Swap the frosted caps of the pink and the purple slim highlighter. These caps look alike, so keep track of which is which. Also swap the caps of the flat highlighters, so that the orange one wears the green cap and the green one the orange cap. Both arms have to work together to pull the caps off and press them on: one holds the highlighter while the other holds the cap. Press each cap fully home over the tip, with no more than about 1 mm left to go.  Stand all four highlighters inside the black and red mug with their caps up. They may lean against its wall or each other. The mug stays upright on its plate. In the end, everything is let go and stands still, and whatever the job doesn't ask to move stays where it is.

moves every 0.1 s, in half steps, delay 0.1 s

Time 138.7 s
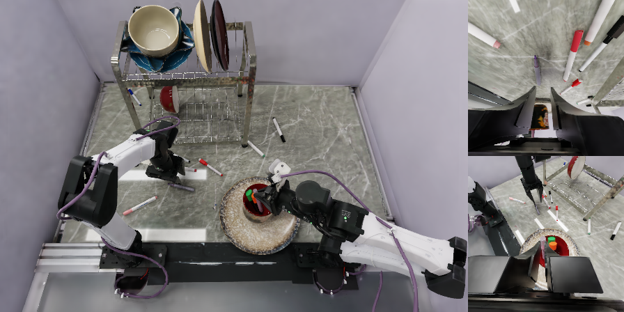C559 R519694331423531555558500582010 L454730361502600500521499598034

R491570506507500507490 L493502482493500505500
R491546506508500510490 L498500491
R488518508508500510490
R491508506509500508490
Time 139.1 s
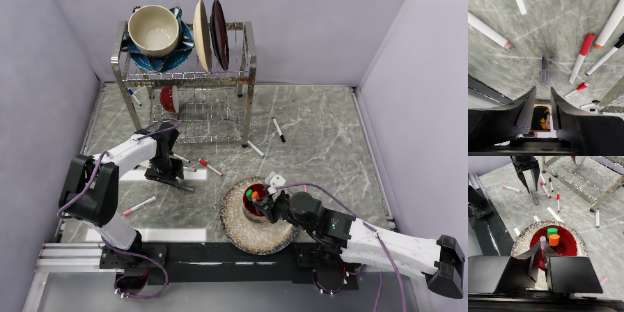C559 R519706331422530555558500582010 L453731359500600497520503598034

R493504505505500505490
R495504503
R497504504
R500508502
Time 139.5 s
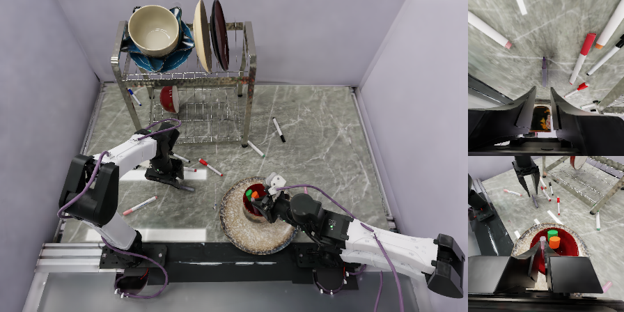C559 R518705332421527556558500582010 L453731359500600497521503598034

R500510502
R500512502
R502510502
R502506500
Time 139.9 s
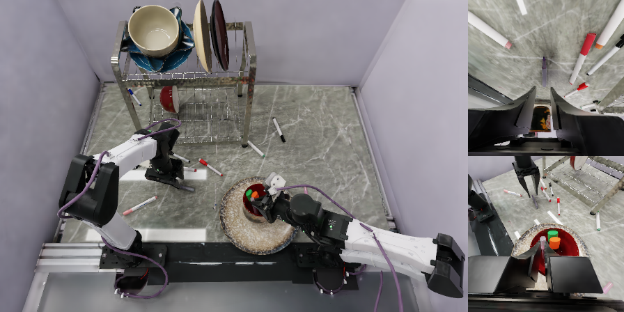C559 R518706332421527556558500582010 L453731359500600497521503598034

hold
hold
hold
R500498500502500500514
